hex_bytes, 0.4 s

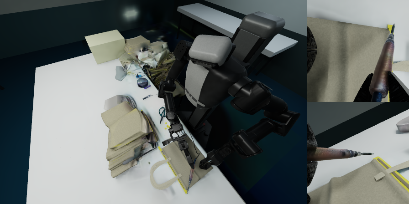R 253 833 90, 37 34 -86, 24 86 44, 22. L 335 914 94, -49 81 -31, -53 1 85, 0. Camera 932, 0 81 58, 100 0 0

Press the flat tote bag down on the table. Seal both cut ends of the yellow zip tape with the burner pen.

807816802800800800FFF800800800800800800FFF
